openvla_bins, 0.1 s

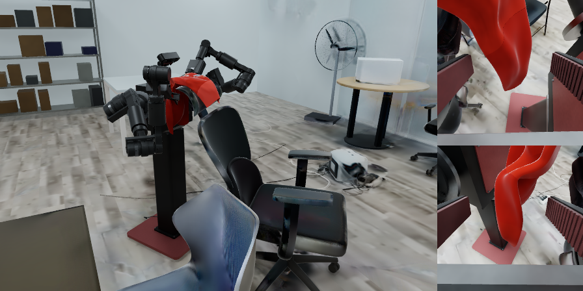R -258 -218 1680, 9 21 97, 100 3 -9, 86. L -187 -302 1856, -30 87 -38, -91 -15 39, 86. Camera 1393, 0 -94 -34

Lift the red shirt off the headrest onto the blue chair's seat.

128 129 133 128 128 128 255 126 132 126 128 128 128 255
